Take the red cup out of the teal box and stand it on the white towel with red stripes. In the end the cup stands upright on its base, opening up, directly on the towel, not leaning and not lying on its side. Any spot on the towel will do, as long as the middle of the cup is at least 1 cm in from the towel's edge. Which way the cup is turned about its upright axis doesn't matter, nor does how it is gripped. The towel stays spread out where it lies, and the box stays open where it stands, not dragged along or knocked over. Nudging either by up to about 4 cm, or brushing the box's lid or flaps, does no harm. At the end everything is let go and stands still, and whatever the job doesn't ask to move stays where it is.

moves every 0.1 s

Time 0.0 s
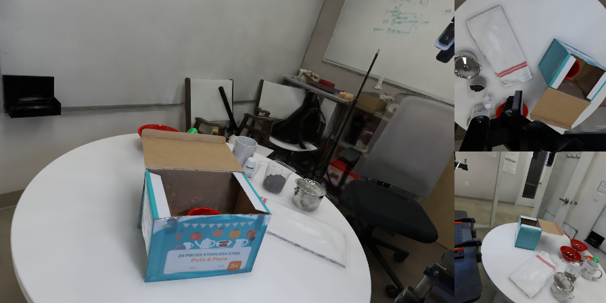C525 R593493377475597501433483428088e662416269

R491507499500500500460
R482515498500500499460
R471523497499500499460
R462529498499501499464
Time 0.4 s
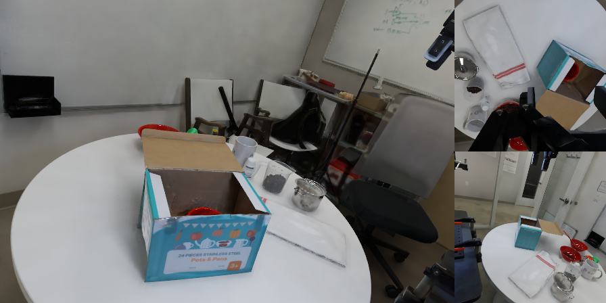C525 R589497376476597500434483427060e661415271

R458532498499501499473
R457533499499501499483
R457533499499501499492
R458533500
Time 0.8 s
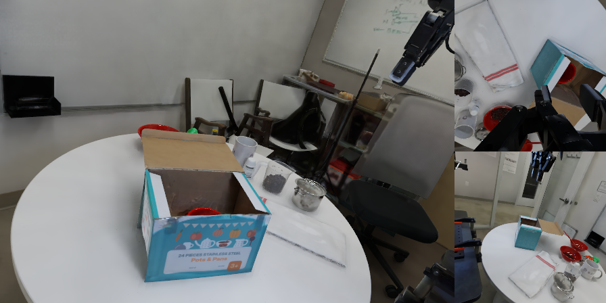C525 R578506375477597498434483427038e655412278

R458532500499502499500
R458532500
R458532500499502499500
R458533500
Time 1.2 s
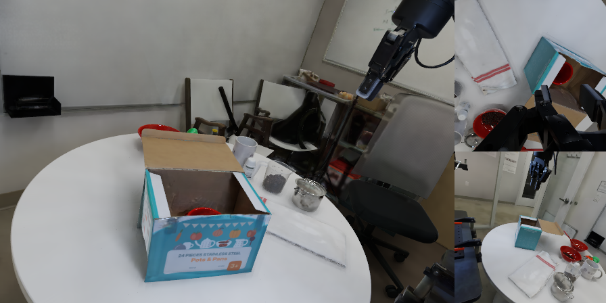C525 R567516373479598497434484427038e647410285

R458533501499502498500
R457532502
R456532503499502498500
R455531503
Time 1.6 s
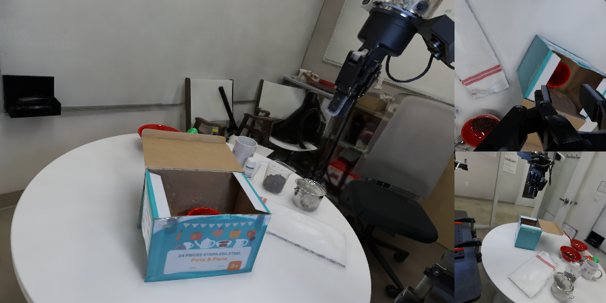C525 R556526371481598496433484427038e638410293

R456532504499502498500
R456533504
R456534504499502498500
R455534504498502498500
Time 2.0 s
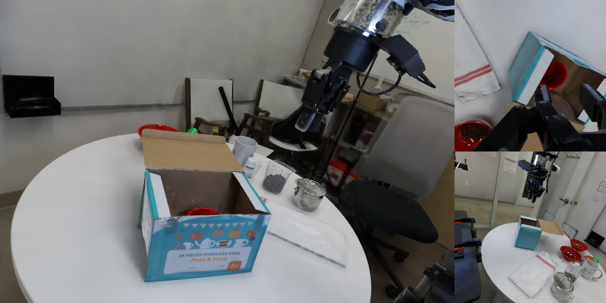C525 R546536370484599495433485428038e626411300

R455535504
R455535504499501499500
R456536504499501499500
R456537504
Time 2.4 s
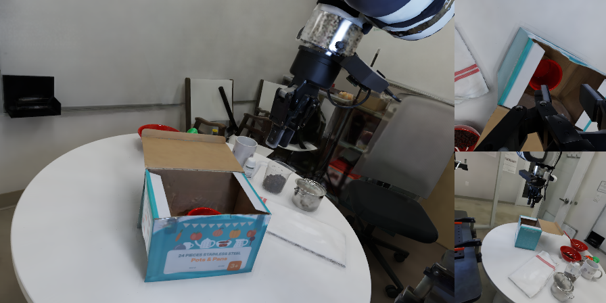C525 R536546369486599493433485428038e614415306

R457538504499502499500
R457538504
R458539503499502499500
R458540503
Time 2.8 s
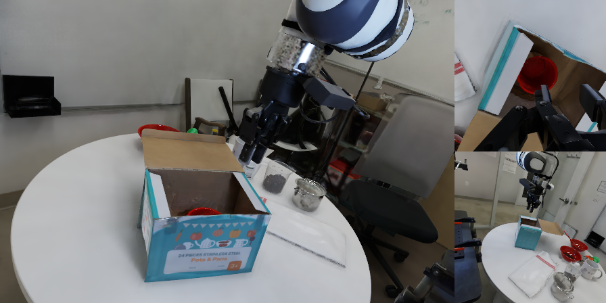C525 R526557368488599492432486428038e603420312

R460541503499502499500
R461542504
R464542504
R466541504499502500500
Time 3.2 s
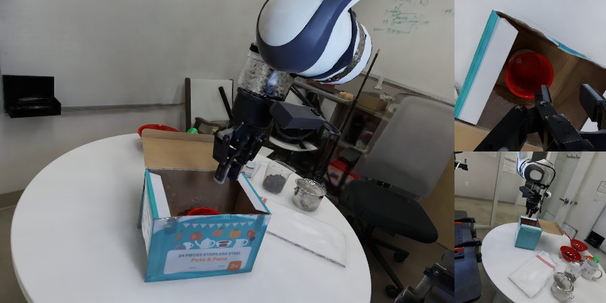C525 R518569367490599490432486428038e592428316

R470539504
R473535505
R478525505
R481521505
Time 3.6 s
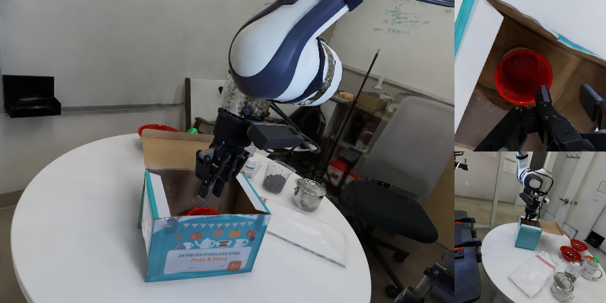C525 R513579367491599489432486428038e586435320

R484517504
R485515504
R487514503
R488513503
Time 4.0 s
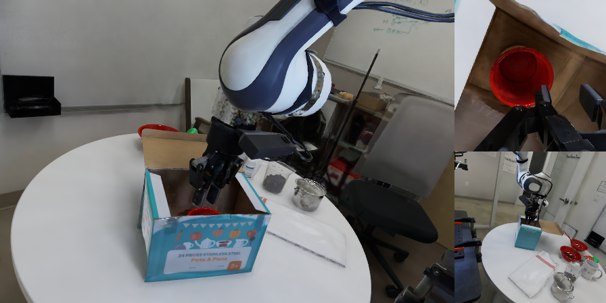C525 R511583367491599489432486428038e583439321

R489511503
R490509503
R490509503
R491509503
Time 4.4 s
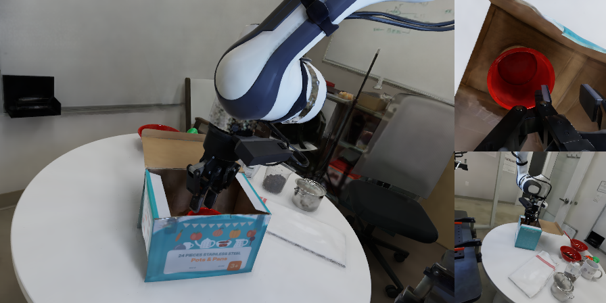C525 R511586367491599489432486428038e581441322

R491508503
R492506503
R492503504
R492501504
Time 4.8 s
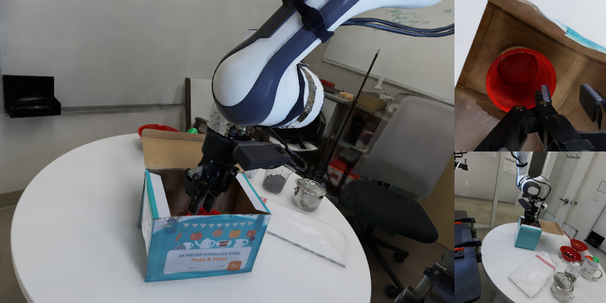C525 R511588367491599490431486428038e581442323

R492500504
R492500503
R494500503
R496501502
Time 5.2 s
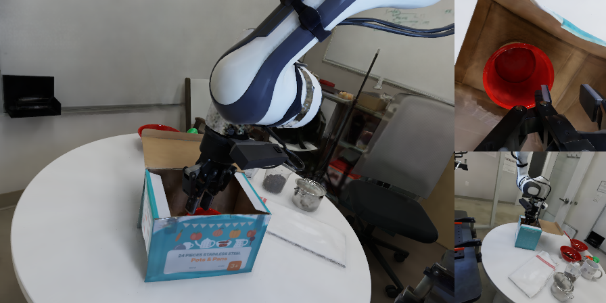C525 R509588368490599490431486429038e580442323

R498501501
hold
hold
hold
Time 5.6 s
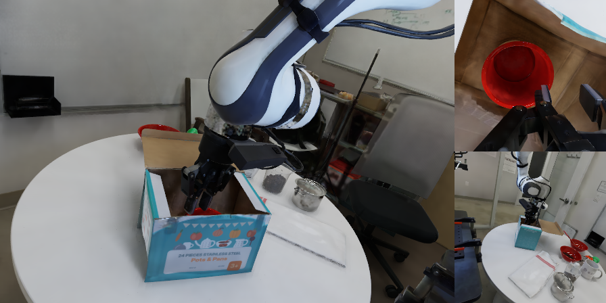C525 R508588368489599490431485429038e580443323

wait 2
R503507500
R505516500
R505523500
R505527500
R503522500
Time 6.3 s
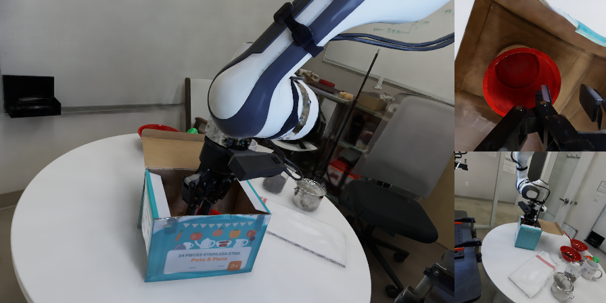C525 R510594368489599490430485430038e579446325

R501519501
R499516501
R499513502
R499512502
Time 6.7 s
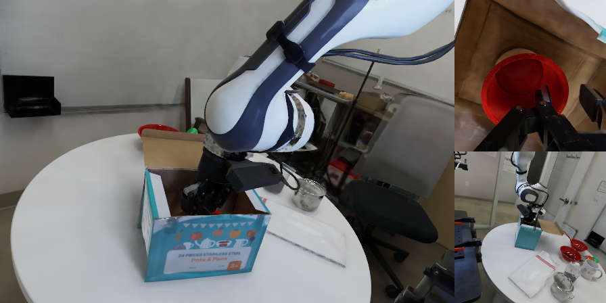C525 R510599368490599490430486430038e577449326

R499511502
R499511501
R499508501
R499508501
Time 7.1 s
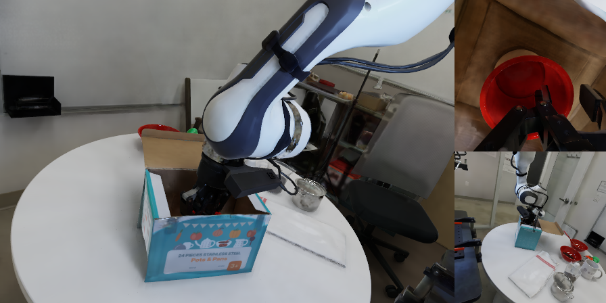C525 R510602368490599490430486430038e576451327

R499508501
R499506501
R500504501
R500502501500499500461
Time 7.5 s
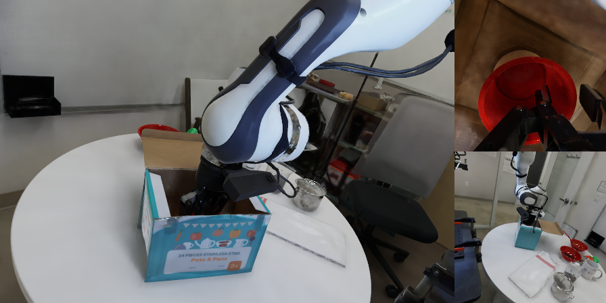C525 R510603368490599490430486430036e576452328

R500501501500499500462
R500500501500499500465
R500500500500499500475
R500500500500499499484
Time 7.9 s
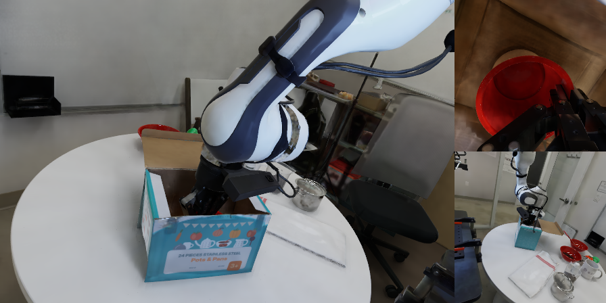C525 R510603368489599490430485430009e576452328

R501501500500499499491
R501501500500499499491
R501501499500499499491
hold
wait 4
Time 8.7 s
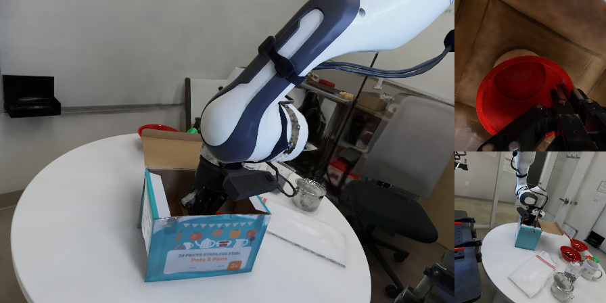C525 R510603368490599490431486429008e576452327

hold
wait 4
R501493498
R501485497
R500470495
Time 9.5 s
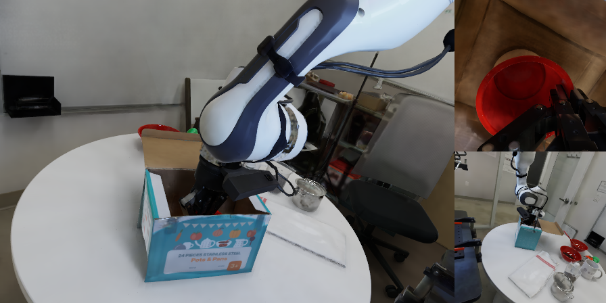C525 R510603368490599490431486429008e576452327

R500454493
R499434491
R502419490500501500493
R506408490500501500495
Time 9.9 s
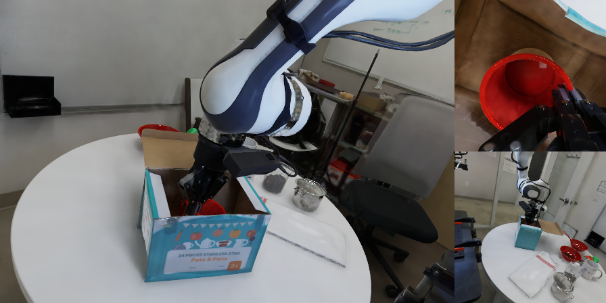C525 R507590368490599489432485429005e579445323

R510427492501501500495
R513426493501502499495
R517426495502502498495
R518419497503502497495
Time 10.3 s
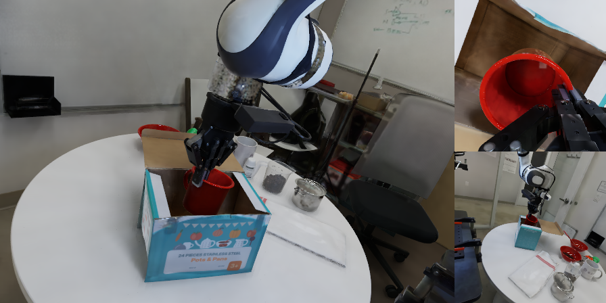C525 R507570367490599489432485429005e586434317

R525423503503501497495
R532431507503501498495
R542450514503502498495
R548465518504502498495
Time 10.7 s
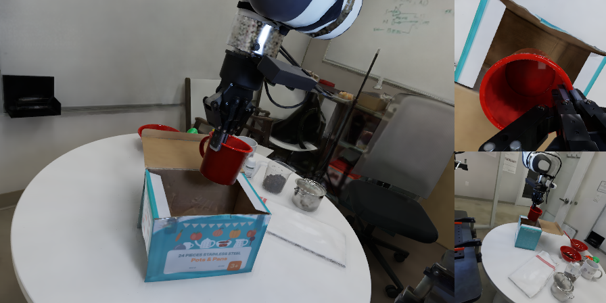C525 R512553371492599491431488429005e595425313

R551478521504501497495
R552484521503501498495
R551487522503500498495
R551489523503499498495
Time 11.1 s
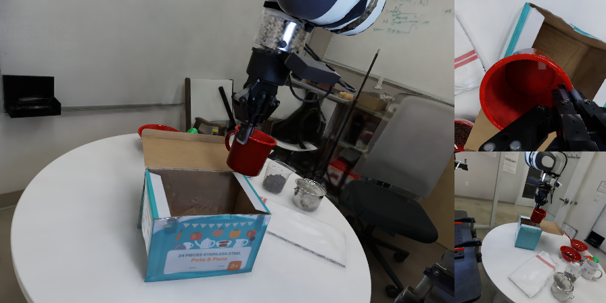C525 R525550379494600493429491430005e600422313

R550490523503499498495
R549491523503498499495
R548493522503498499495
R548494523504498499495
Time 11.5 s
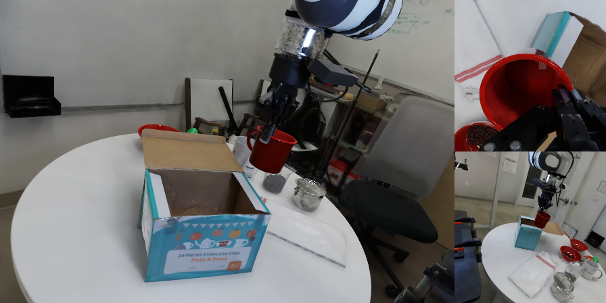C525 R538551388497600494429494430005e603421315

R547496523504498499495
R546498523505499499495
R544501524505499500495
R543504524505498500495
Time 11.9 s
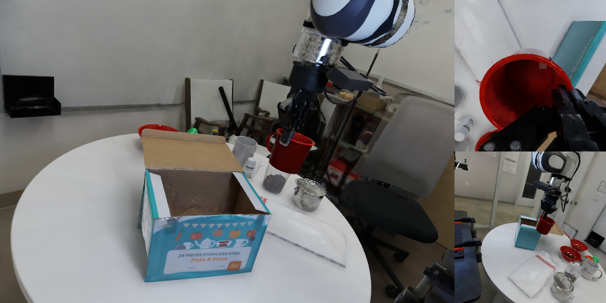C525 R550553395500600495429496430005e605421317

R541509524506498500495
R539514525506498500495
R535522524506498499495
R532528523505498499495
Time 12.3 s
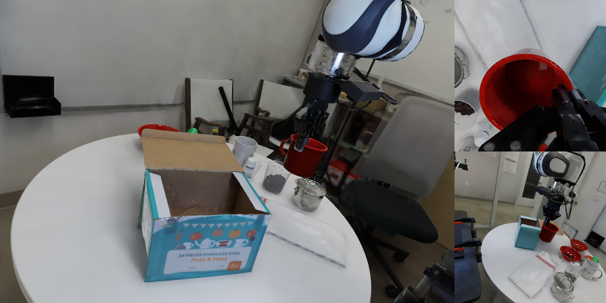C525 R561558402501600497429499430005e606422320

R527535520505498499495
R523539518505499499495
R516543515505499500495
R511545512505499500495
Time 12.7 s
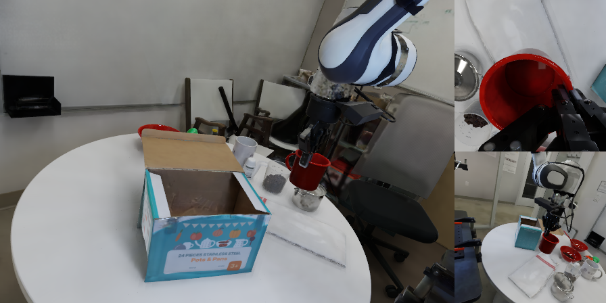C525 R569570406504600500430503429005e602427326

R506546509505499501495
R502546508504499501495
R499543508504499502495
R497540509504499502495
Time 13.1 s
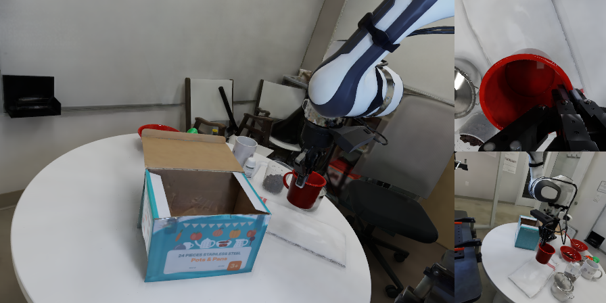C525 R572584406507600501430506429005e597435332

R496536509503500503495
R495532509503500503495
R494521509503500504495
R494517509503500504495
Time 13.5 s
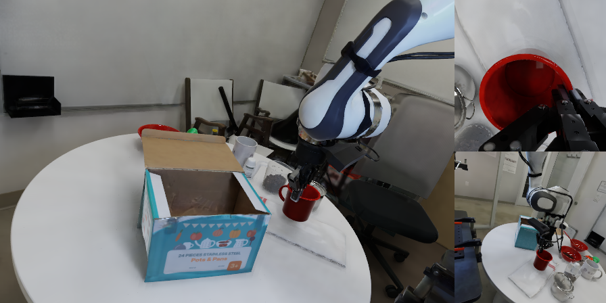C525 R572594407507600502430506429005e594441337

R494513508503500504495
R494511507503500504495
R494510507502499504495
R493508506502499504495
